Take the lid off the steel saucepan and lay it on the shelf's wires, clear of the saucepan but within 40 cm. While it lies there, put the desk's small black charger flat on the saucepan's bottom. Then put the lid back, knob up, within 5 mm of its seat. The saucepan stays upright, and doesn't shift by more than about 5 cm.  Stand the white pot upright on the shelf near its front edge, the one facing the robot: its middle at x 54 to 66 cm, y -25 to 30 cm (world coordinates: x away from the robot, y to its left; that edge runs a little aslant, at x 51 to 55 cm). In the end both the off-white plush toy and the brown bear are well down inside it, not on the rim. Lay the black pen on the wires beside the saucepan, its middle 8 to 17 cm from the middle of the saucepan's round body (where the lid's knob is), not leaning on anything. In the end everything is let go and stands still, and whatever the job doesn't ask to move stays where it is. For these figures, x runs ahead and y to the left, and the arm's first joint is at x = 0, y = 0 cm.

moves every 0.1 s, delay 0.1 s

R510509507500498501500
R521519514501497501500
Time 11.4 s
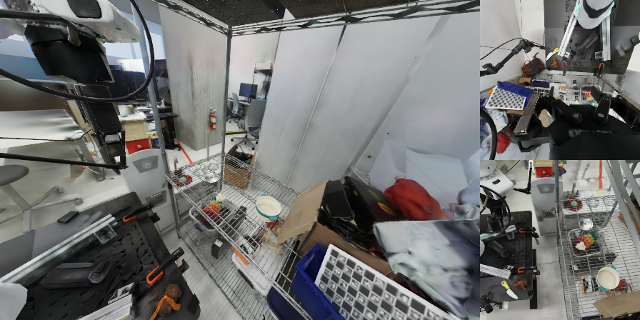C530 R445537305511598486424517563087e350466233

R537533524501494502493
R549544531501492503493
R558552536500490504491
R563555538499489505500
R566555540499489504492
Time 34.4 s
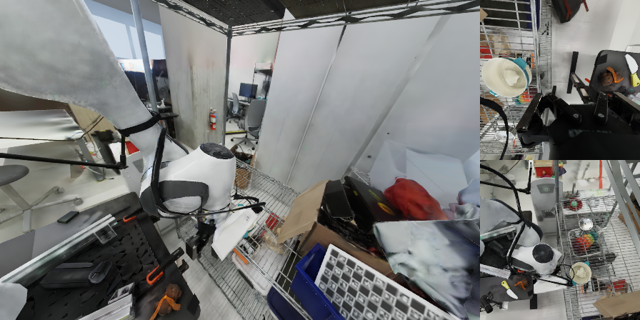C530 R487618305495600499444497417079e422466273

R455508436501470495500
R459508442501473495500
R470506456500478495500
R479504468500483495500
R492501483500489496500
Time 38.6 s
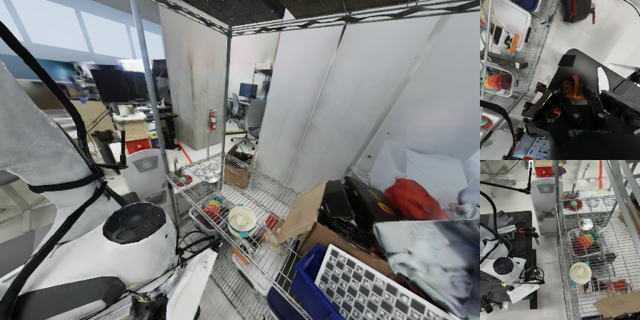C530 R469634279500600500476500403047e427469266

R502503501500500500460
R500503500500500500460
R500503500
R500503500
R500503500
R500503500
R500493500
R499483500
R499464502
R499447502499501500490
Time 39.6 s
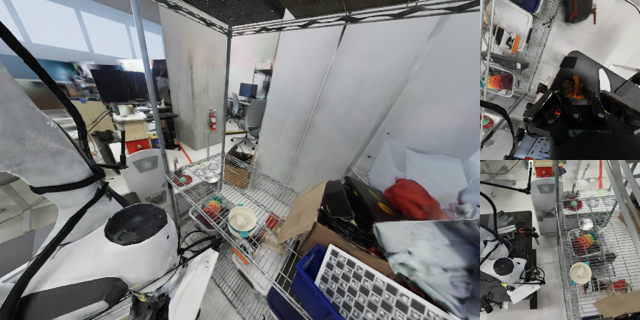C530 R470634280500600501476501403047e427468266

R504440506498504501490
R507440510497507500490
R515454524497512501490
R524468536498516501490
R535481549498522502490
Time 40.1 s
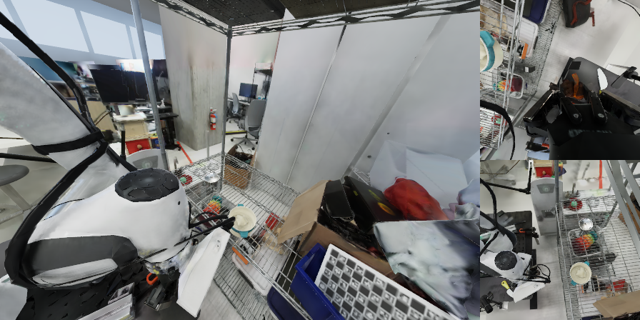C530 R476619287502600502467502405047e416462265

R542490559499525503490
R547496564499527504490
R550501565499527504490
R552503563499527504490
R554503562498527504490
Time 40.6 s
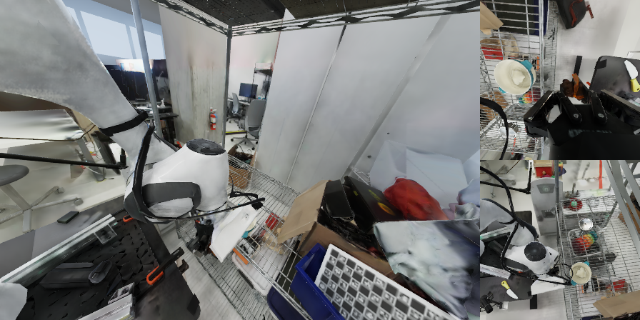C530 R493615309503600502440504420047e422466271

R555503561498527504490
R556501563498527503490
R551501559498524503490
R546502555497522503490
R535511543497517503490
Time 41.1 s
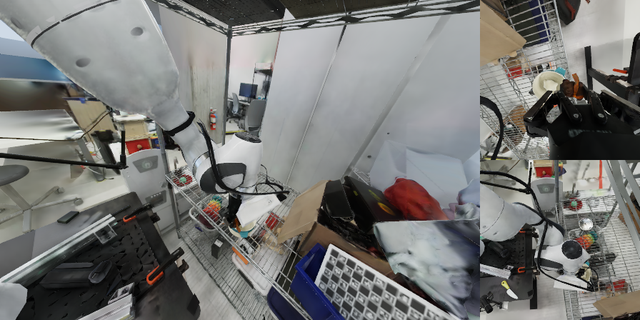C530 R512616331502600503417503444047e435477280

R526520533498513502490
R515529521498508502490
R507534512498505502490
R503529508498502502490
R503523507
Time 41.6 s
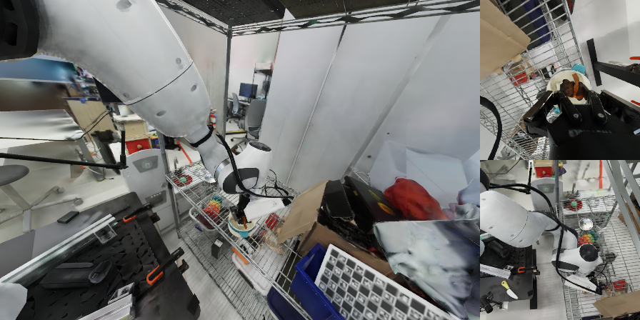C530 R520628339500600501410500456047e443489287

R503516508
R503512508
R503504508
R503497508
R503492507
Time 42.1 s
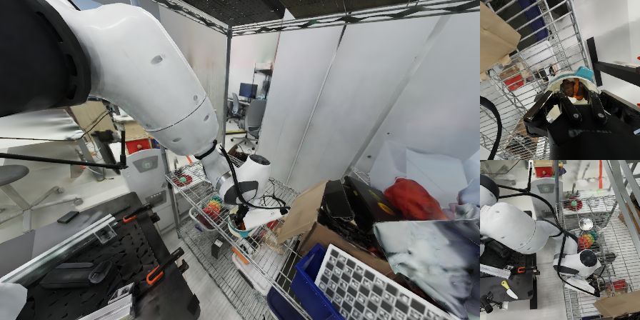C530 R520637339498600501410499456047e447496289

R502489507
R502488506
R500489506
R498491503
R497493499
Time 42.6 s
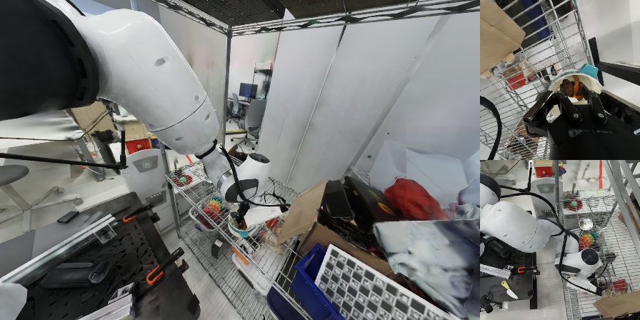C530 R521637342500600501410500456047e447497290

R497495497
R496497495
R495499495
R494500496
R495500498
